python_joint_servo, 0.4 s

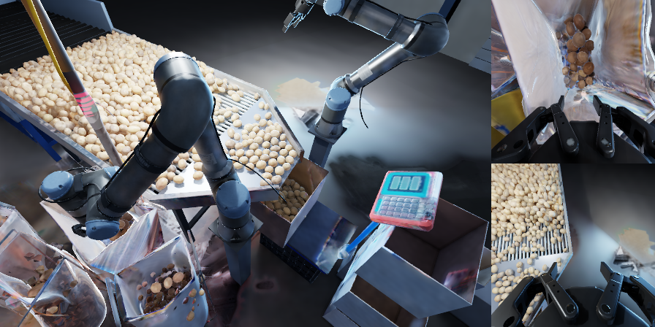R joints -73 -54 -111 -76 82 14, 376 -447 638, 50 1 -87, 1 -100 -1, 87. L joints -27 -100 -122 -47 88 70, 343 739 274, 5 1 -100, -13 -99 -1, 62. Camera -318 678 1110, 43 -48 -76, -75 -66 -1
right.servo_j([-1.272, -0.935, -1.942, -1.326, 1.439, 0.245])
right.gripper.move(0.087)
left.servo_j([-0.476, -1.738, -2.127, -0.816, 1.529, 1.214])
left.gripper.move(0.062)

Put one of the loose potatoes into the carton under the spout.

left.servo_j([-0.456, -1.638, -2.010, -1.029, 1.528, 1.234])
left.gripper.move(0.061)
